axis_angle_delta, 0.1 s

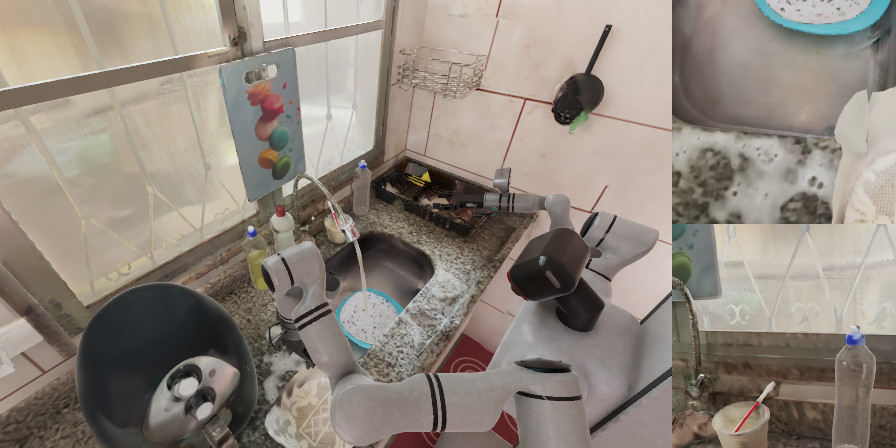R 421 -327 195, 93 25 -27, 26 -97 -1, 64. L 396 333 130, 8 -6 -99, -99 -10 -8, 48. Camera 84 559 819, 52 -57 -63, -74 -67 0

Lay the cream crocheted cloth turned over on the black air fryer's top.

left position: 0.0 -0.4 -0.3; rotation: 0.57 0.45 -0.68 6.1; gripper: 4.8
